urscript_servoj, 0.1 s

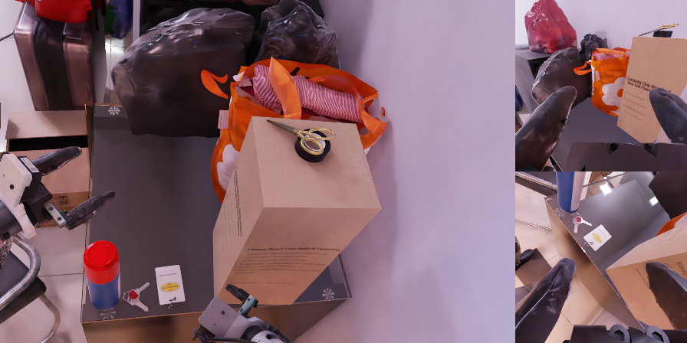R joints 15 -36 8 -44 -14 43 35, 224 -149 174, 65 32 -69, 70 -61 37, 78. L joints -39 24 9 -11 -24 45 -46, 371 59 377, 61 -79 -3, -79 -61 2, 78. Camera 13 -2 919, 54 -28 -79, -14 -96 25
servoj([0.2691, -0.6283, 0.1400, -0.7738, -0.2397, 0.7592, 0.6121]) # right
rq_move(4) # right
servoj([-0.6855, 0.4143, 0.1590, -0.2000, -0.4147, 0.7871, -0.7977]) # left
rq_move(3) # left

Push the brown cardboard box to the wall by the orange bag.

servoj([-0.0487, -0.6045, 0.5990, -0.7522, -0.5177, 1.1410, 0.5751]) # right
rq_move(0) # right
rq_move(0) # left
